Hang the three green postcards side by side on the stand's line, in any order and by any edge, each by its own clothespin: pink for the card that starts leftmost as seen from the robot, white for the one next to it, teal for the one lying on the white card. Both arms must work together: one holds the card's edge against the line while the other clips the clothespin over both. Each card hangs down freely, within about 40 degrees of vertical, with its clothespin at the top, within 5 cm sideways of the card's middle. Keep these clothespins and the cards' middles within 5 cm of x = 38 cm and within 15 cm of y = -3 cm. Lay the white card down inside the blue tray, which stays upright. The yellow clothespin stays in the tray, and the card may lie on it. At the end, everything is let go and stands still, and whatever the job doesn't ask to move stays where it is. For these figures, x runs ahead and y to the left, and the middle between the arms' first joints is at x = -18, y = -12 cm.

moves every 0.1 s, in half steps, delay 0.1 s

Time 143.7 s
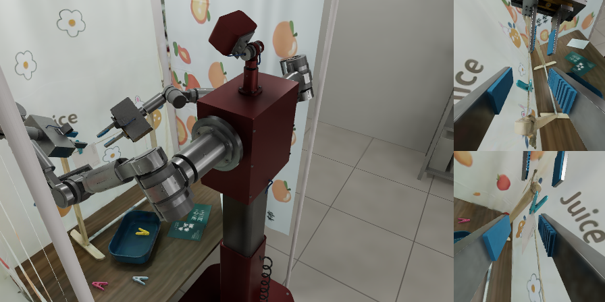C535 R385671512421543457439442554036e505658566 L372663501531559575568541439046e397649416

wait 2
R504512499499502498500e503508498
R515544494497502492500e514530488
R534586489495504486500e526556475
R551618482494506480500e540576463
R567640481493510476500e555588450
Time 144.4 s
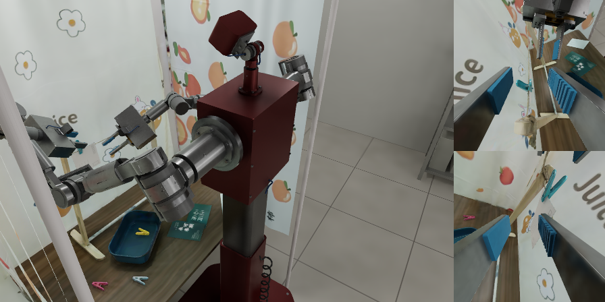C535 R392688511424550459436449557036e510667561 L372663501531559575568541439046e397649416

R580648482491514472500e569590441
R592652486491516470500e579586434
R599646488493518468500e584574431
R601630489494518470500e582560432
R595610493495516475500e575546439
